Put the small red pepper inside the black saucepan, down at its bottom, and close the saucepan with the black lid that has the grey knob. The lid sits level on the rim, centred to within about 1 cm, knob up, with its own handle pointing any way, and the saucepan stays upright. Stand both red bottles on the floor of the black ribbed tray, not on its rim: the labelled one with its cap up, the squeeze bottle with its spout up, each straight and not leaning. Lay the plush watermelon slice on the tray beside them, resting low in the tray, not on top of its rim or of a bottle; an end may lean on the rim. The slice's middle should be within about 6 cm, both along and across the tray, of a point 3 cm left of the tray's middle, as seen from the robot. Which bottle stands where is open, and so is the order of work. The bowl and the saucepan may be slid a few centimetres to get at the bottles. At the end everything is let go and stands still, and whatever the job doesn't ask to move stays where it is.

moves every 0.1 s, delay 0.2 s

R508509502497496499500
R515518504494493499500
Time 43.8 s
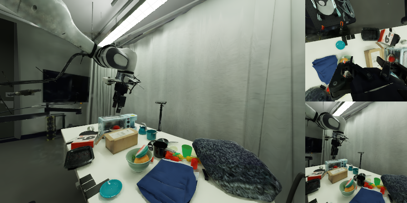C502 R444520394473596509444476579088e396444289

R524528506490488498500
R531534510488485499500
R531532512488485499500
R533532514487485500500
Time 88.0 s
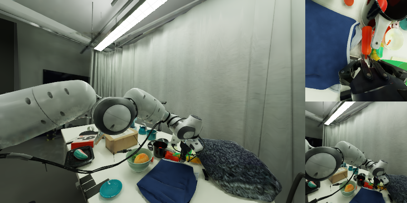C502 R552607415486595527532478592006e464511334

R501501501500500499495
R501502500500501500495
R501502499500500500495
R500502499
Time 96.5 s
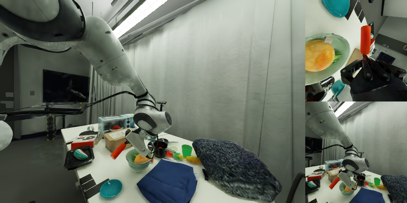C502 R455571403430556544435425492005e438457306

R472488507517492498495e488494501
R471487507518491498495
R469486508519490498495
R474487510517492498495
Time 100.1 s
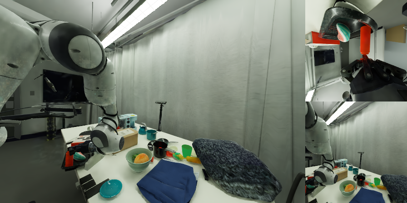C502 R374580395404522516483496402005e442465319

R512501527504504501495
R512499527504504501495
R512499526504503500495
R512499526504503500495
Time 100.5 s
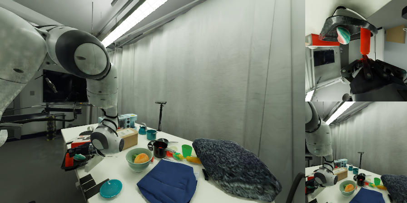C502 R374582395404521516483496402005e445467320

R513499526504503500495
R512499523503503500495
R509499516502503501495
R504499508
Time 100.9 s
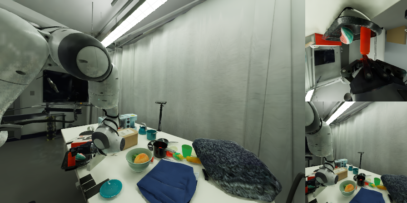C502 R377582400404522518481500402005e447469320

R500499502
R498499498
R498499497
R498499497
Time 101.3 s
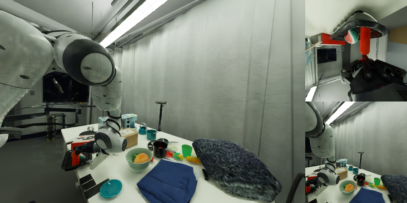C502 R378582402404520520479500402005e449470320

R499500497
R500500497
R500500497
R500500497
R500500497
R500500497
R500500497500499499525
R500500498500499499525
R500500499500500499523
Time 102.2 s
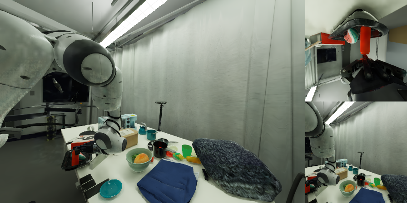C502 R377582401404520520480500402012e449470320

R500500499500500500513
hold
hold
hold
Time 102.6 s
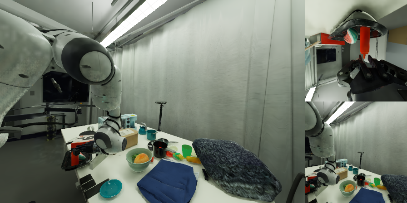C502 R377582401404521519480500402031e448469320

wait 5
R509489499
R518478498
R531473501492503498500
R541473505485505495500
R543479509479507493500
R539486511476508492500
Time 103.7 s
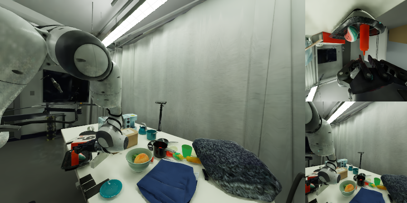C502 R385577402405524522476493403031e444465317

R535493512475509493500
R532498512475510493500
R531501514475511493500
R531504516475512493500
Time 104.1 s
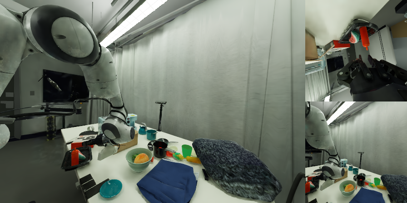C502 R395574406409535524466473410031e438459315

R532506517476514493500
R532506518476515492500
R533507518476516493500
R533506518477516493500
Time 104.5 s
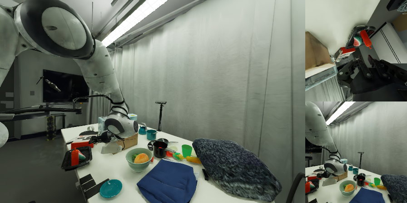C502 R404575410415546527452455424031e434457315

R533506518477517493500
R533507518478518493500
R533507518478519493500
R533507518479520494500
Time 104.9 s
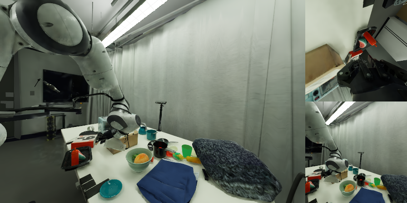C502 R412577414423557529438444445031e431456316

R533506518480521494505
R534506518481522494505
R534507518481522495500
R534507518482523495500
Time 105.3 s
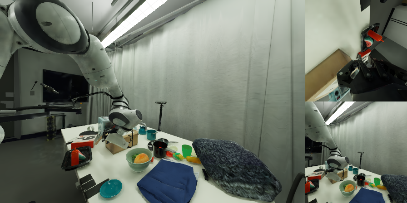C502 R420578419431565531428440466036e429456317

R534507519483524496500
R534507519483524496500
R534507519484525496500
R535507519485525496500
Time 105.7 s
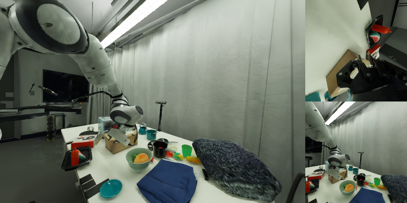C502 R430579424443575534420440497036e428456318

R534508519486526496500
R534509519487526497500
R534509520488527497500
R535510520489527498500
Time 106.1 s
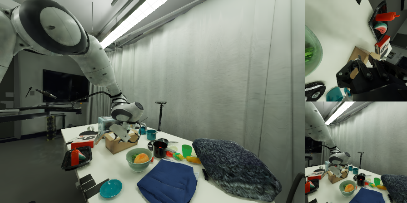C502 R440579428455581536420445525036e426456320

R535511521490528498500
R535512521491528498500
R535514522492529499500
R535515523493529499500
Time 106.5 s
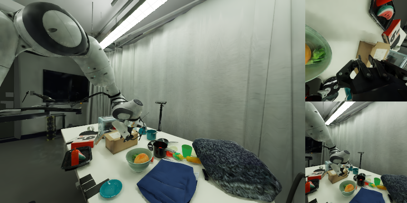C502 R448579432466586539427450547036e426456321

R536515523494529499505
R537516523494529500505
R537516524495529500500
R537516524496529500500
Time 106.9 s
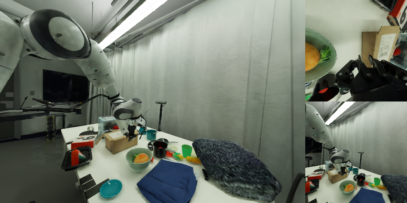C502 R457580437479589541443455568041e425458325

R537516525498529500500
R537517525499529499500
R538517524500529499500
R538518524500529500500
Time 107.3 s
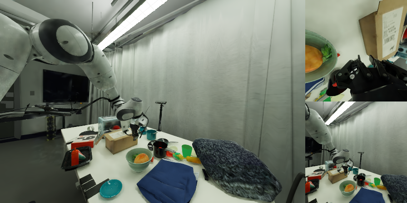C502 R468580443494590543467457584041e424461330

R538518525501529500500
R539518525502529500500
R540518525503529500500
R540519525504529499500
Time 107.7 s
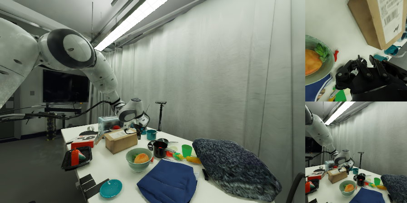C502 R478580449506589545492455589041e423464336

R540519525505528499505
R539520525506527499505
R529520520504520499500
R527522518504518499500
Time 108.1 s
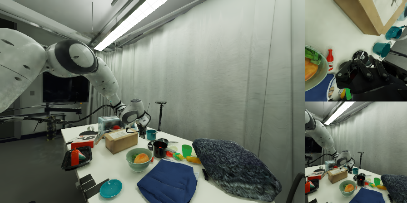C502 R488580454519587546515451586046e421468342

R525522516504516500500
R524521515504515500500
R522521514504513500500
R517523511503510500500
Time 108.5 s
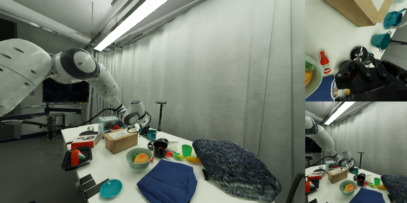C502 R493581457525585546526448581046e420472346

R512525509503508500500
R510527508502506500500
R509527507502505500500
R508527506501505500500
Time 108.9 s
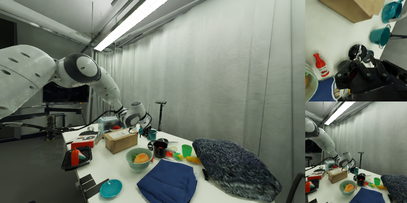C502 R496583459528584547531446578046e420475349

R508526505501505500500
R507523505501504500500
R506520504501503500500
R505519503
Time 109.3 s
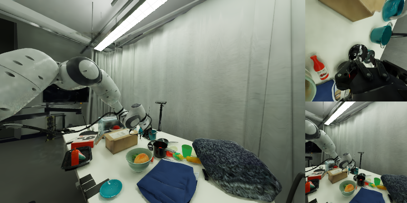C502 R497585460530583547533445577046e420477351

R504518503
R504518503
R504518503
R504516503
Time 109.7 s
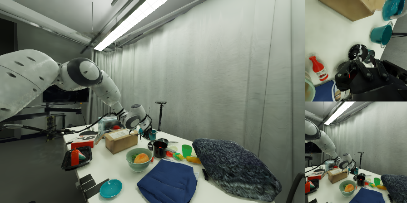C502 R498586460530583547534445576046e420479352

R503512503
R501506502
hold
R499497501
